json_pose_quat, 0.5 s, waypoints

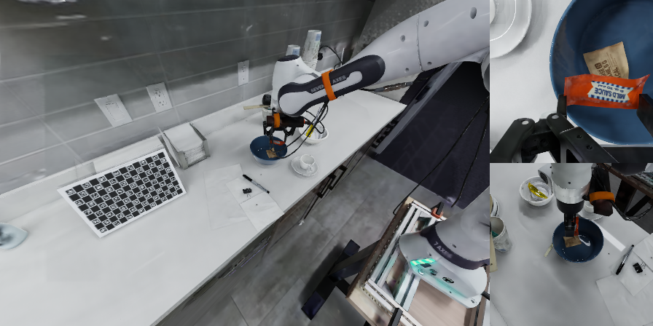R 648 87 88, -2 -5 -100, 69 72 -5, 66. Camera 274 599 601, 51 -43 -74, -63 -78 1
{"arm": {"position": [0.648, 0.087, 0.088], "rotation": [0.002, -0.372, -0.928, 0.029], "gripper": 0.066}}

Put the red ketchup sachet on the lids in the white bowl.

{"arm": {"position": [0.607, -0.124, 0.089], "rotation": [-0.102, -0.245, -0.962, 0.066], "gripper": 0.055}}
